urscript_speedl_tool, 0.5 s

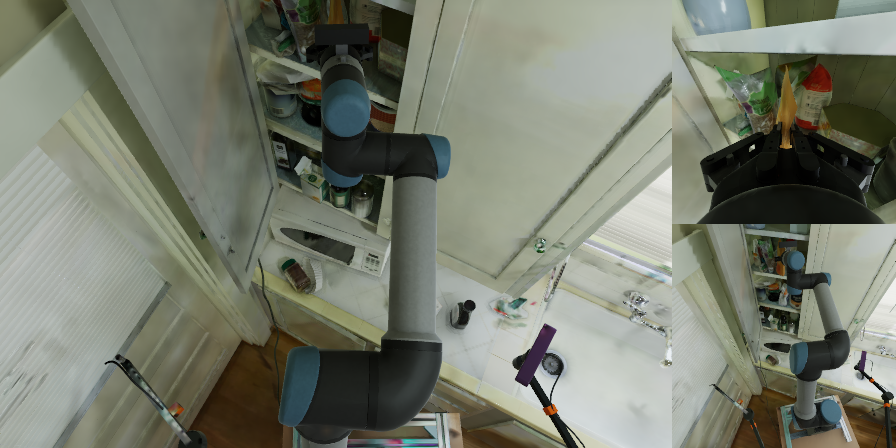R 4 653 747, -4 34 94, 100 1 4, 11. Camera 1729, 0 89 45, 100 0 0

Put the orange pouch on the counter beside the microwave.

speedl(in_tool([-0.009, 0.000, -0.025, 0.00, 0.00, 0.00]), a=5)
rq_move(255)
